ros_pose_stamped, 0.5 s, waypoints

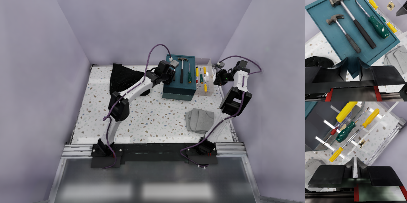R 460 -457 126, 54 43 -73, 59 -81 -4, 9. L 449 -111 179, 59 -54 -59, -67 -74 1, 29. Camera -173 12 964, 49 0 -87, -1 -100 0
right_pose: {position: {x: 0.4600, y: -0.4572, z: 0.1263}, orientation: {x: -0.885, y: -0.281, z: -0.346, w: 0.134}}
right_gripper: {position: 0.0090}
left_pose: {position: {x: 0.4494, y: -0.1113, z: 0.1789}, orientation: {x: 0.835, y: -0.316, z: 0.419, w: 0.167}}
left_gripper: {position: 0.0289}

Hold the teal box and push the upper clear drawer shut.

right_pose: {position: {x: 0.4810, y: -0.3724, z: 0.1363}, orientation: {x: -0.820, y: -0.366, z: -0.399, w: 0.186}}
right_gripper: {position: 0.0080}
left_pose: {position: {x: 0.4434, y: -0.1112, z: 0.1689}, orientation: {x: 0.840, y: -0.328, z: 0.401, w: 0.162}}
left_gripper: {position: 0.0278}
